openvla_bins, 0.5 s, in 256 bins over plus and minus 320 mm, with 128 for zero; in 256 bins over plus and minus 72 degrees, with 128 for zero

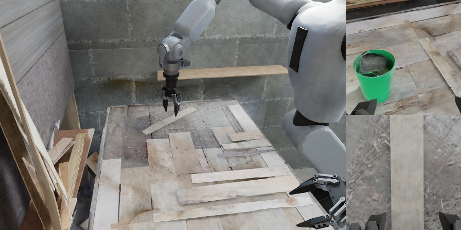R -9 -13 1246, -1 88 48, 70 35 -62, 63. L 275 211 618, -80 42 43, 18 -51 84, 90. Camera 639, 1 -87 -49

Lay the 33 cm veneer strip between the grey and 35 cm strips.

127 133 131 128 128 128 176 128 128 128 128 128 128 255
